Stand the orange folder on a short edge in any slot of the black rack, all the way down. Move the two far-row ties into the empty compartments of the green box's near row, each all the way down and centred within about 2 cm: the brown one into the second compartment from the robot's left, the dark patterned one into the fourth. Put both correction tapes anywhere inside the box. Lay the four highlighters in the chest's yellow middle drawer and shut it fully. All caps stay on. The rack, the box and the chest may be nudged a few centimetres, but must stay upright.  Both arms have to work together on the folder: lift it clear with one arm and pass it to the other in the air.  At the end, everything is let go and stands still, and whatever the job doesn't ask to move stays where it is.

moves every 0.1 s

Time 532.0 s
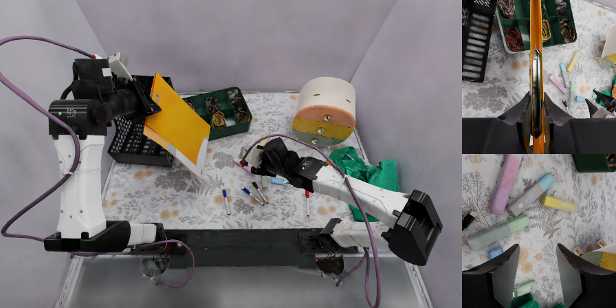C559 R528679351461572558523447581044 L442614360523557579592461502010

R534549463452499477500 L451486440507522516491
R531543465454501480500 L451484446512518518491
R528536469457503484500 L451481452516516519491
R520527479467503488500 L453480464519515520491
R514521486476503492500 L455479476521516520491
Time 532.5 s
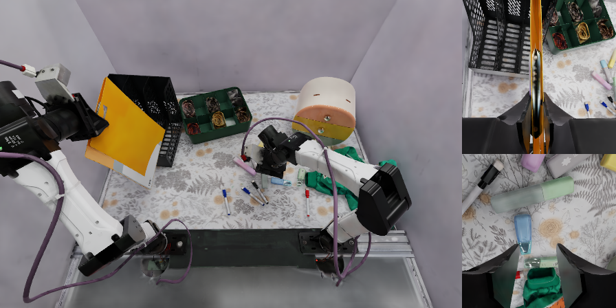C559 R537690346481596522521482596044 L412606342509549587599484498010

R508513487485501496500 L457485491518515514491
R504508489490500498500 L456492503514514507491
R502506489492499499500 L468494531509509503491
R501505491493499500500 L481492553506504502491
R501505492494499500500 L502493566502504500491
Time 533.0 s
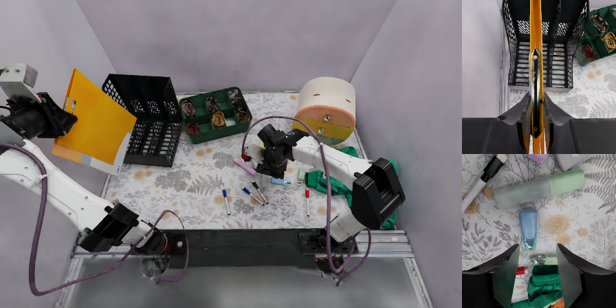C559 R538692345483597516522488597044 L395604349509539592600498492010

R501505492494499500500 L511497567499502498491
R501505494495499499500 L504504565496499495491
R501504495496499499500 L499506565494498496491
R500502498 L499501553497499498491
L502496542499502499491
